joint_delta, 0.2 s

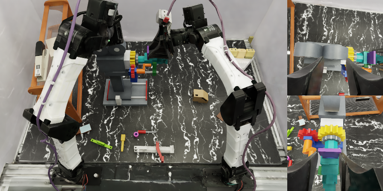R joints 21 115 120 -42 -64 -35, 401 1 309, 1 96 -27, 100 -1 1, 37. L joints -33 104 143 -74 -29 -26, 380 134 406, 86 2 -51, 9 -99 11, 37. Camera -172 -4 921, 52 4 -85, 2 -100 -4

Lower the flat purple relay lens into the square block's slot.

R498503480507498497463
